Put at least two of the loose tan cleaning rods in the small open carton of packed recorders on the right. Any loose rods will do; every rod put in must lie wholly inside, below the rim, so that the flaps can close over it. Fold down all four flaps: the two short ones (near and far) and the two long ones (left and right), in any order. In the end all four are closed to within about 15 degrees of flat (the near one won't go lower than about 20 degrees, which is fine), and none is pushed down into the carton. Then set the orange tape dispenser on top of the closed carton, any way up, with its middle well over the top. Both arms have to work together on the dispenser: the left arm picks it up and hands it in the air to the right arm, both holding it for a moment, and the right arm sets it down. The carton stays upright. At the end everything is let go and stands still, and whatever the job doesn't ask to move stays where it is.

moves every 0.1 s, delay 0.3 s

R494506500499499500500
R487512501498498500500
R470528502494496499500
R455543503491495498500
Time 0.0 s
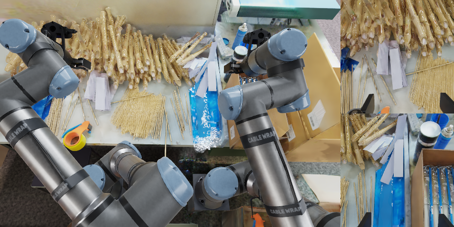C560 R568649383500588548600502497087 L411649386498588548600503497087

R441557503489493498500
R432566504487492498500
R427572503486491497500
R424574504485491497500
R423575503485491497500
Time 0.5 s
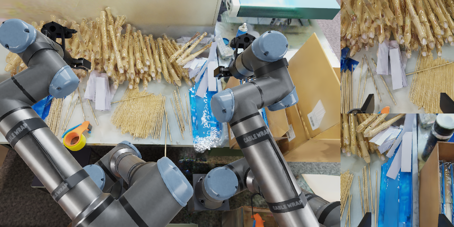C560 R558658384498591542600501501087 L411649386498588548600503497087

R422575503485490497500
R428569503486491498500
R434563502487492498500
R449550501490494499500
R461538501492495499500
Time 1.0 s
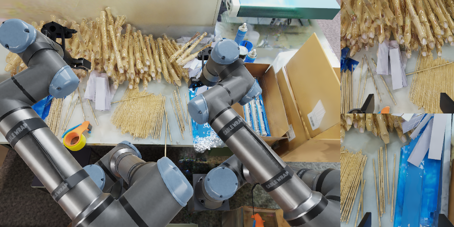C560 R536680386497596528599500510087 L411649386498588548600503497087

R475525500495497499500
R485515500497498499500
R492508500
R496504500
R498502500
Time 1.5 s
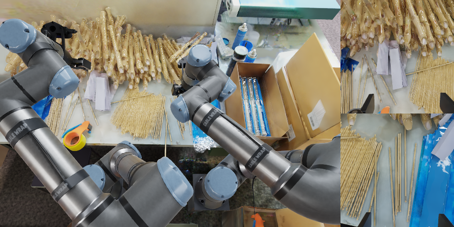C560 R521694386497598518599500516087 L411649386498588548600503497087

hold
hold
hold
hold
hold
